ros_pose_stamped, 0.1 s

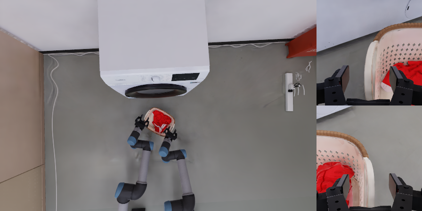R 893 -138 176, 60 -37 -71, -53 -85 0, 51. L 1023 122 174, 71 -40 -58, -49 -87 0, 51. Camera 1030 -2 1649, 7 -1 -100, -5 -100 0
right_pose: {position: {x: 0.8929, y: -0.1377, z: 0.1760}, orientation: {x: 0.889, y: -0.252, z: 0.366, w: 0.107}}
right_gripper: {position: 0.0508}
left_pose: {position: {x: 1.0231, y: 0.1224, z: 0.1738}, orientation: {x: 0.861, y: -0.222, z: 0.443, w: 0.117}}
left_gripper: {position: 0.0507}

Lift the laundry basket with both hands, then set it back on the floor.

right_pose: {position: {x: 0.8929, y: -0.1377, z: 0.1757}, orientation: {x: 0.889, y: -0.252, z: 0.366, w: 0.107}}
right_gripper: {position: 0.0506}
left_pose: {position: {x: 1.0231, y: 0.1224, z: 0.1739}, orientation: {x: 0.861, y: -0.222, z: 0.443, w: 0.117}}
left_gripper: {position: 0.0508}
